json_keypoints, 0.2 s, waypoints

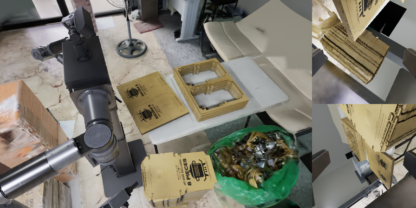R 50 -485 301, 77 47 -44, -54 10 -83, 80. L 86 130 128, 64 -68 -35, 55 8 83, 79. Camera 88 -731 1238, 19 57 -80, 95 -32 0
{"right": {"points": [-42.2, -540.4, 354.4, 76.9, -489.5, 343.0, 22.8, -479.7, 259.6]}, "left": {"points": [9.1, 211.6, 170.2, 112.9, 133.6, 168.9, 58.2, 125.4, 86.4]}}

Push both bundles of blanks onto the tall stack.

{"done": true}
